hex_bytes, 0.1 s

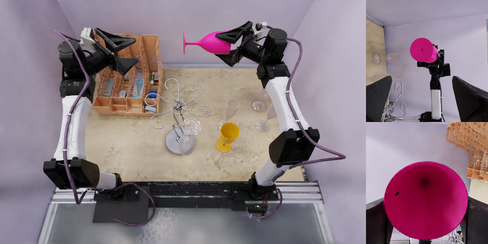R 133 508 609, -77 3 63, 9 99 7, 79. L -176 485 551, 66 3 75, 14 -99 -8, 88. Camera 951, 0 87 49, 100 0 0

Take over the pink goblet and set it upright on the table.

8318AE6C67FB7F77698F37838177F880E79E8CC009
